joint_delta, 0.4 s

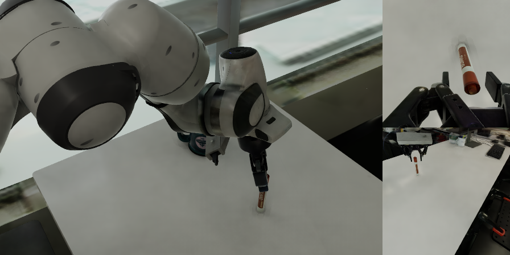R joints -20 36 24 -107 -40 145 67, 672 17 115, 17 -14 -98, 60 80 -1, 51. Camera 119 -518 891, 43 65 -63, 84 -55 0

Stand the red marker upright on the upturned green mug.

R500517501516489503504499
